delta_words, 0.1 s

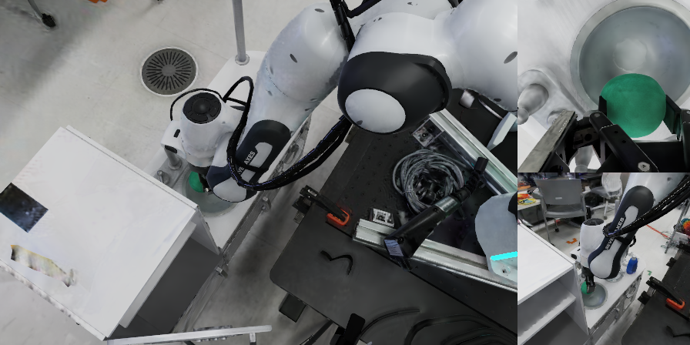R -144 1022 364, -12 99 -5, 43 0 -90, 56. Camera 1081, 0 94 35, 100 0 0

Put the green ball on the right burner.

R right 21 up 51 away 2 cw 1 close 40
